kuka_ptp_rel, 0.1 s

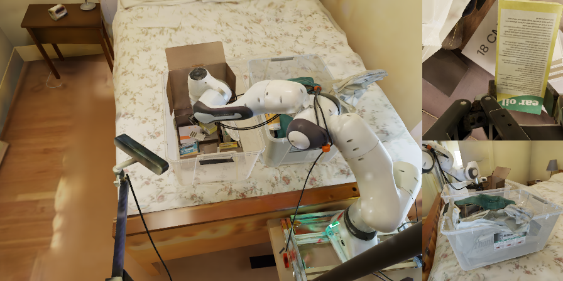R joints 43 55 5 -66 -13 125 13, 567 546 40, 14 -2 -99, -64 76 -11, 50. Camera -293 587 1103, 57 -6 -82, -10 -99 0

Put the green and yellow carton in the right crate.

PTP_REL {A1 0.11, A2 0.01, A3 -0.11, A4 0.08, A5 -0.04, A6 -0.10, A7 0.13}
GRIP(9.0)
